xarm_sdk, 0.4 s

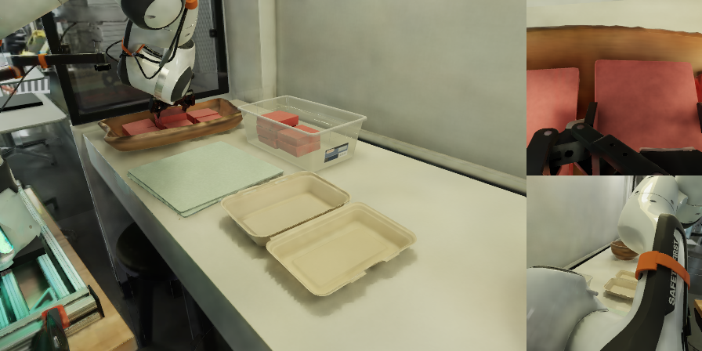R 573 437 57, 12 65 -75, 98 -20 -1, 88. Camera 25 -689 409, 58 68 -45, 75 -66 -5
arm.set_servo_cartesian([572.7, 436.9, 57.5, -179.5, -41.3, 78.4])
arm.set_gripper_position(850)

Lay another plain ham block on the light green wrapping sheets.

arm.set_servo_cartesian([573.0, 440.7, 54.3, -179.5, -41.6, 78.4])
